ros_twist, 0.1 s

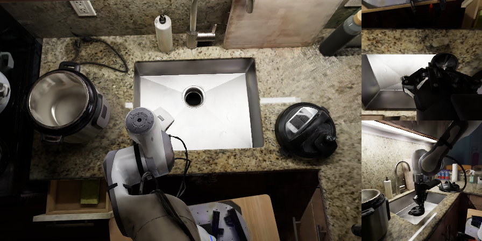R 389 80 62, -1 0 -100, 10 100 0, 9. Camera 242 4 989, 23 -4 -97, -15 -99 0

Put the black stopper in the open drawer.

twist: {linear: {x: -0.085, y: 0.124, z: 0.003}, angular: {x: 0.00, y: 0.00, z: 0.00}}
gripper: {position: 0.000}
